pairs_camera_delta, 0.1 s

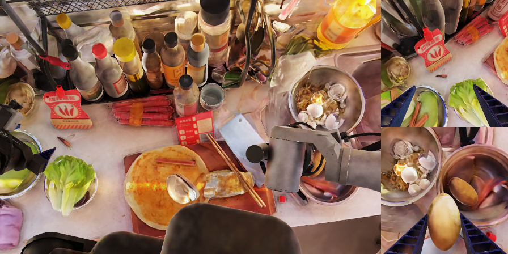R 286 57 1009, 43 -3 90, 29 95 -10, 55. L -365 25 914, 31 -28 91, 84 52 -13, 103. Camera 1096, 0 -22 -98

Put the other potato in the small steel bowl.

R: position x=+19 y=+20 z=+0 rotation rx=-1.6 ry=-0.3 rz=+1.9 grip=-41
